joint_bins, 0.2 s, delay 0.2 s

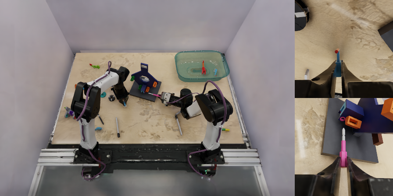R joints 21 112 32 63 -42 -44, 360 -66 45, 43 88 -22, 82 -27 51, 12. L joints -21 116 85 -58 -2 -49, 322 157 31, -1 2 -100, 48 -88 -2, 8. Camera -155 12 954, 48 0 -87, 0 -100 0

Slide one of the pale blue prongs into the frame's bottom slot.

128 128 128 128 128 128 0 128 128 128 128 128 128 0
